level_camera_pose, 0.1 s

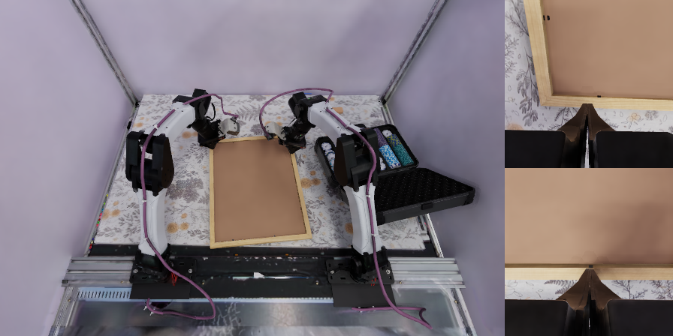R 137 819 558, -38 92 -4, -8 1 100, 0. L -165 800 572, 38 92 8, 10 5 -99, 0. Camera 854, -1 86 51, 100 2 0
R534705390462592496492501600000 L459700393538592508510505401000

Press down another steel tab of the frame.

R534703390460592494489501599000 L459703389540592502509499400000
